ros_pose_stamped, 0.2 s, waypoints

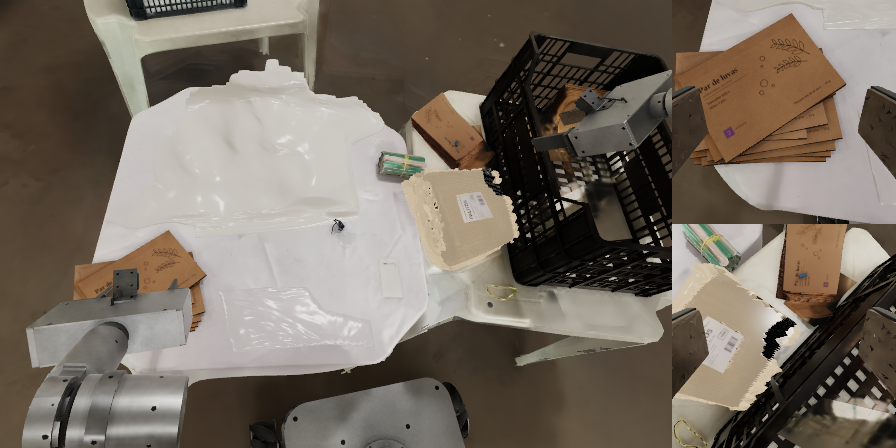R 534 -280 277, 48 12 -87, 52 -84 17, 78. L 368 448 147, 56 2 -83, -1 -100 -3, 78. Camera 176 295 725, 41 -24 -88, -19 -96 18
right_pose: {position: {x: 0.5338, y: -0.2798, z: 0.2771}, orientation: {x: 0.924, y: 0.286, z: 0.255, w: 0.015}}
right_gripper: {position: 0.0780}
left_pose: {position: {x: 0.3680, y: 0.4483, z: 0.1472}, orientation: {x: -0.957, y: 0.009, z: -0.290, w: 0.015}}
left_gripper: {position: 0.0780}

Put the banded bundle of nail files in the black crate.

right_pose: {position: {x: 0.5826, y: -0.1904, z: 0.2139}, orientation: {x: 0.873, y: 0.432, z: 0.223, w: 0.021}}
left_pose: {position: {x: 0.3666, y: 0.4460, z: 0.1470}, orientation: {x: -0.957, y: 0.009, z: -0.290, w: 0.015}}
